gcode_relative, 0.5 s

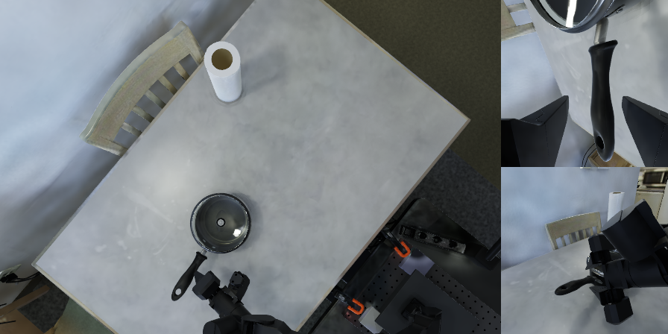R 561 293 130, 78 9 -62, -62 27 -74, 46. Camera 633 -2 1054, 2 -2 -100, -78 -63 0

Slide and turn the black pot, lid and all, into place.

G91 G1 X-27.8 Y-0.9 Z58.5 A0.3 B-0.2 C3.2 S45.8
